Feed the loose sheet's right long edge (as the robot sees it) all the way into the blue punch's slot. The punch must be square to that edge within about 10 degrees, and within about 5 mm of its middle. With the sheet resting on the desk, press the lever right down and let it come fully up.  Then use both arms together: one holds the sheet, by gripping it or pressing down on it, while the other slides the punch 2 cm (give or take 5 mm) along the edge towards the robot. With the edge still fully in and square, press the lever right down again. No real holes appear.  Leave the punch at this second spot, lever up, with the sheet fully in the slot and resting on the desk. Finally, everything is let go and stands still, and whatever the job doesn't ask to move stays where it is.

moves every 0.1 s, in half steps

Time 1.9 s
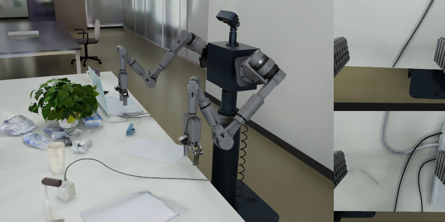C520 R432683779498600498466501594082e474654808 L526683591500600498464501593081e562662600

R507500486499494502493 L489502524500498500500
R510498472498488506494 L481506546500494500500
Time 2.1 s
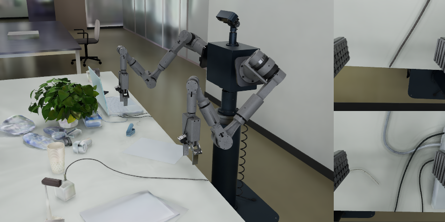C520 R433683777497600498463501593077e475654807 L524683594500600498462501593081e561663602

R519496454497478508487 L468510580500492500500
R526496441494470511492 L458512604502490501500
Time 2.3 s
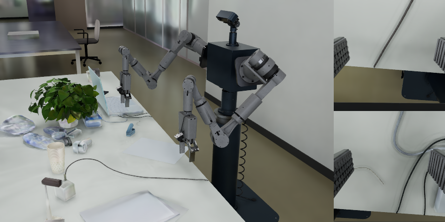C520 R436683772494600497455500589069e476655805 L521685603500600499459501591081e558663610

R530496436494470511487 L453512615502490501500
R530494434494470511494 L453512615500488500500e479498563
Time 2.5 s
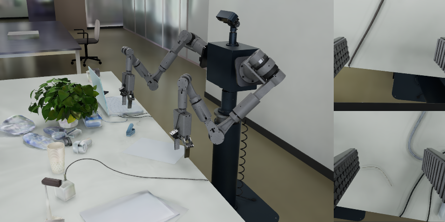C520 R440682765491599494445500583061e478657803 L516686616500600499454501589081e555663618

R530494434491470512500e512508491 L454512613500488500500e481494551
R529494434491470512500e512508496 L456512609500490500500
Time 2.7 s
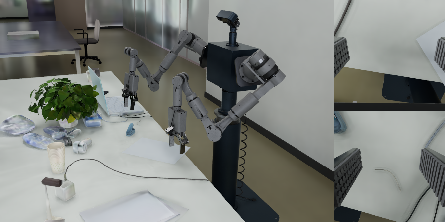C520 R443682758488599490436500576059e479658802 L511687627500600499450501586081e553663624

R523500436490470511500 L455512611502490501500
R523504432488470510500 L456512614502490501500
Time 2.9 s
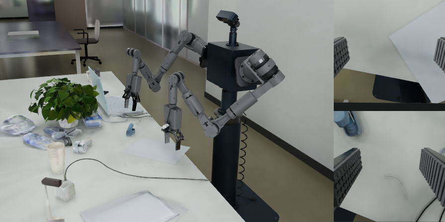C520 R445681753486598486429500571059e481658801 L507688636500600499447500585081e551662630

R520508433488470510500 L456512614500490500500e477480540
R517510430488470509500 L454512613500488500500e466470511
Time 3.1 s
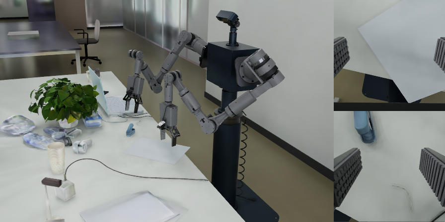C520 R448683744484596478420500560059e484660800 L501690652500600500442500581081e548659636

R519514432488470509500 L454512607500488500500
R517512430486470508500e509508510 L454510607500490500500
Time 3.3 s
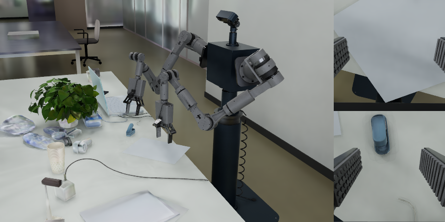C520 R449684738484595474415500552059e485662799 L497691661500600500438500579081e545656637

R513510447490476505500e501504513 L465508585500492500500e460458504
R507508464492484504500 L472506558498494499500
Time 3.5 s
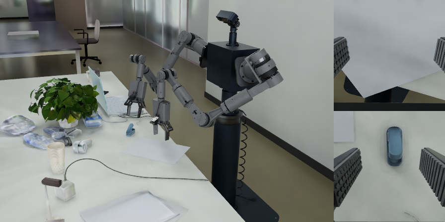C520 R452685731485593468409500542059e486662801 L492693673500600500435500576081e541651638

R503504480495492502500 L485502524
R498500495 L496498505
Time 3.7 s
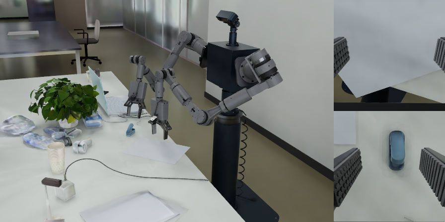C520 R452686730485593466409500541059e486662801 L491693675500600499435501576081e539650639

R496498499
R496498499
R496498499
R496498499
hold
R490516503500502500495 L500516500500500500476
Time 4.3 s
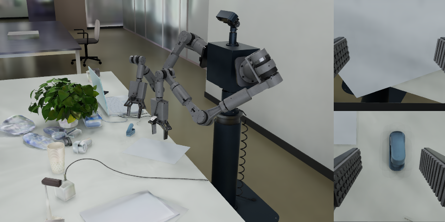C520 R452686730485593466409500540059e487663801 L491693675500600500435500576078e540650639

R485532505500502500495 L500532500500500500476
R489558507500502500493 L501552498500500500460e510512467
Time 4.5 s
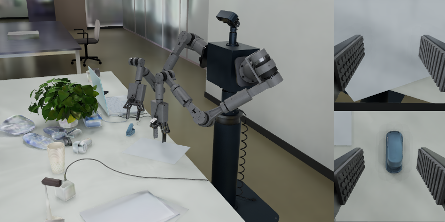C520 R450690730484593465409500541053e488664803 L491697675500600500435500576050e541651638

R489576507 L501564498500500500477e511512459
R497578508 L503554492498500499490
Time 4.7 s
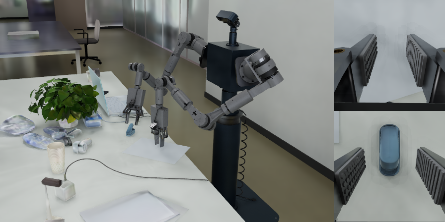C520 R449698731484593466409500541052e492667807 L491703675500600500435500576030e541652634

R500572504 L504538495
R504548501e513508522 L501522498
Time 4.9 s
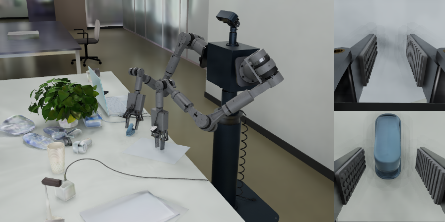C520 R449705731484593466409500541052e495669809 L491707675500600500435500576031e542653633

R504526501e500502517 L501514498e488488468
R499510502 L500508500e483480460
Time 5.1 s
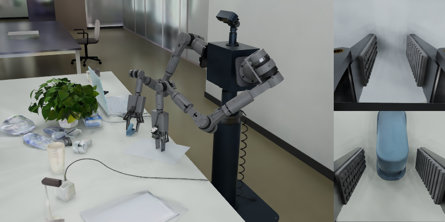C520 R449707730484593466409500541052e495669810 L492708675501600500435500576031e542652630

L497504490
hold
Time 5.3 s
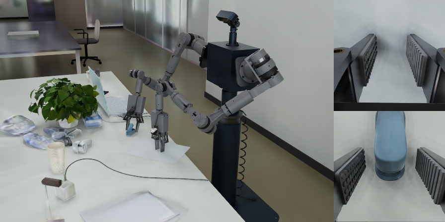C520 R449707731484593466409500541052e495669810 L491709674500600499435501576031e541651628

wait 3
L500502500
L500506500
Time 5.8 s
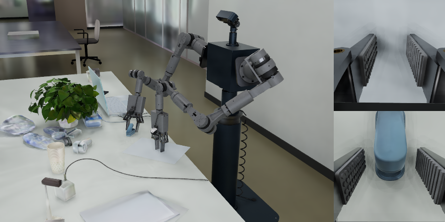C520 R449707731484593466409500541052e495669811 L491709674500600499435501576031e541651628

hold
Le493492485
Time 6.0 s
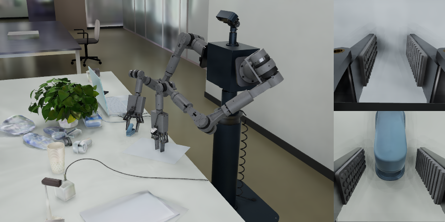C520 R449707731484593466409500541052e495669811 L491709675500600500435500576031e540651628

Le492490486
hold
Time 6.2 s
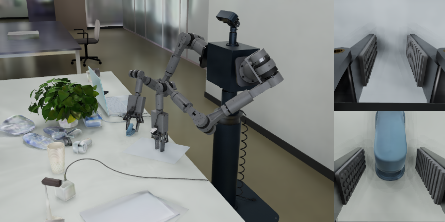C520 R449707731484593466409500541052e495669811 L491709675500600500435500576031e540650627

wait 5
L500502500
hold
Le494492487
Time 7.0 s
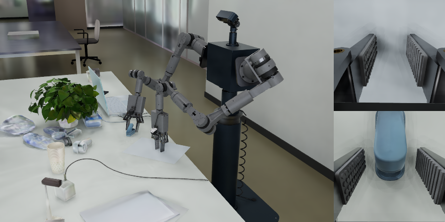C520 R449707731484593466409500541052e495669811 L491709675500600500435500576031e539650626

Le494492487
hold
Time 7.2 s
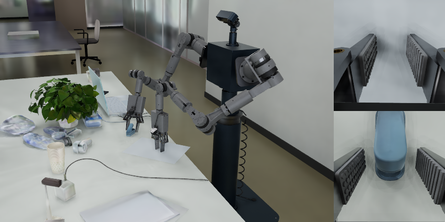C520 R449707731484593466409500541052e495669811 L491709675500600500435500576031e539649625

hold
hold
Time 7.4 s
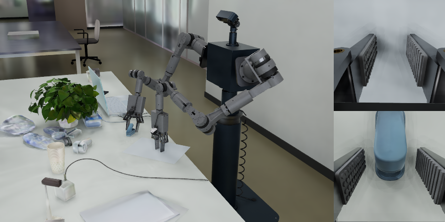C520 R449707731484593466409500541052e495669811 L491709675500600500435500576031e539649625

R502500501500502500465 L498500499500494500500
R500500500500502500465 L496498499500488500500
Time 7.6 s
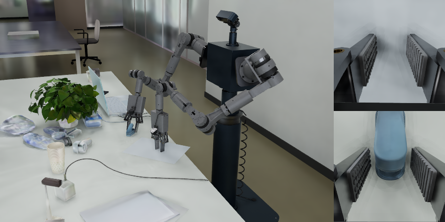C520 R449707731484593466409500542034e495669811 L491709675500600500433500574031e539649626

R500500500500500500475 L494500498500480500500
R500498500500500500491 L492500497500474500500e490486486
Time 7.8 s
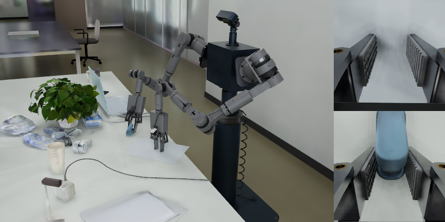C520 R449707731484593466409500542027e495669811 L490709675500600500427500568031e538649625

R500500500500500500491 L492500499500472500500e487482483
R500500500500500500491 L489500494499472502500
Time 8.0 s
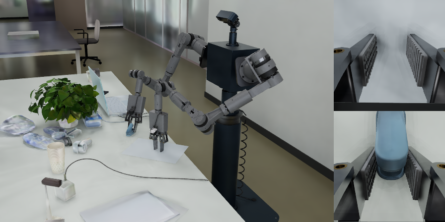C520 R449707731484593466409500542027e495669811 L489709674500600500420500560031e537647624

R500492500e485492505 L492500497500478500500
R500484500e481488506 L496502499500484500500
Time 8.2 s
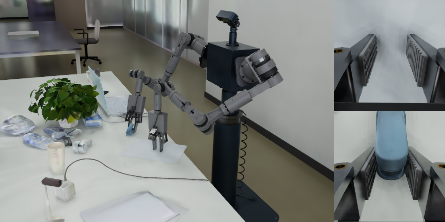C520 R449706731485593466409500542027e494668811 L489709674500600500416500553031e537647624

R497472501 L496500499500492500500e489484483
R498464499 Le487480478
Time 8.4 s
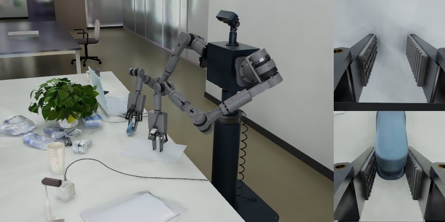C520 R450703731485593466409500542027e492667811 L488709674500600500414500552031e536646623

R499468497 L498500495
R498476499
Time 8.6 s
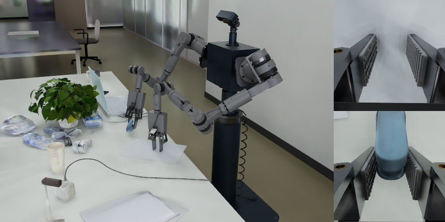C520 R450700731485593466409500542027e491666810 L488709674500600500414500552031e536645622

R500488500
Le495492492
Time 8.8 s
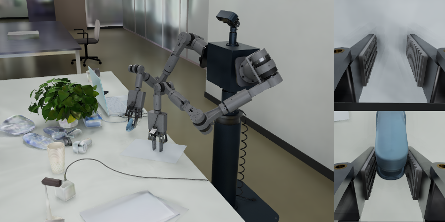C520 R449699731485593466409500542027e490666810 L488709674500600500414500552031e535644622

Le495492492
hold
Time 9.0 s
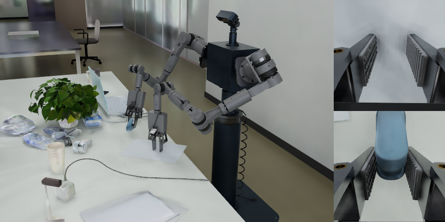C520 R449699731485593466409500542027e490666810 L488709674500600500414500552031e535644621

hold
hold
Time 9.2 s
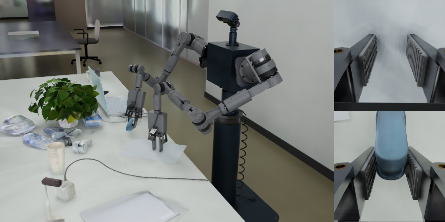C520 R449699731485593466409500542027e490666810 L488709674500600500414500552031e535644621

hold
R516500497 L499480502501500503500
R532500495500498500490 L501460503502500505500
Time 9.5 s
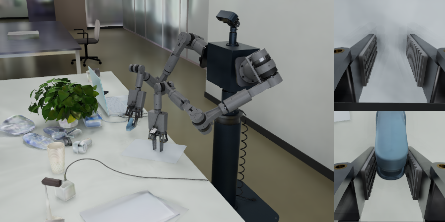C520 R451699731484593466409500542027e491666810 L489707674499600500414499551031e535644620

R553500490500496500490 L505466515517506523500
R571500488500494500490 L506480524530510541500
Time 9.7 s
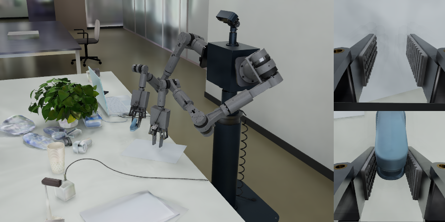C520 R457699730485593466409500540027e493668809 L488703677487599509417484553031e539647614

R578500484500494500490 L518492521533510544500e590562407
R576500485500494500490e432456556 L519492524533512544500e606564415
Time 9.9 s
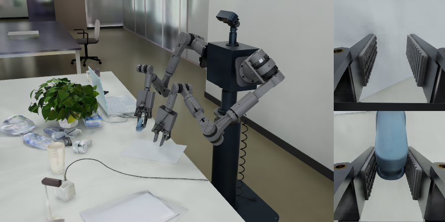C520 R467699727486593465408501539027e491666811 L489701680471593522424463553031e549654605

R578500486e339378596 L520492520533512544500
R563504502505492504490 L522494521533510544500
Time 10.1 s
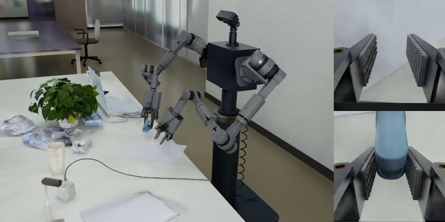C520 R475699726487593465408502538027e476653819 L490699683456583535434444550031e563660598

R563504504505490504490e371346504 L529496515531504543500
R567498493501492503490e402358464 L534498511532500541500
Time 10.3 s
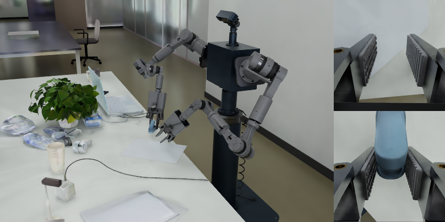C520 R483700725488593465407502536027e463639819 L491697685443569545447427543031e581666593

R564498494503492503490 L547500505532496540500e720546498
R569496487501492503490 L554500498532492540500e735532527
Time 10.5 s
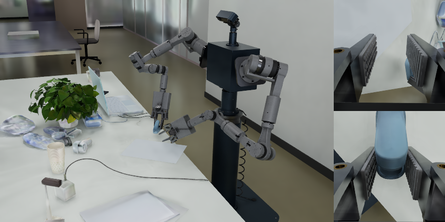C520 R490700725488593465406501534027e457628813 L495695686432552552460414533031e603670593

R561504486499494502490e481444429 L576504490529492532500
R543508486501494503490e500486447 L592508481523496525500
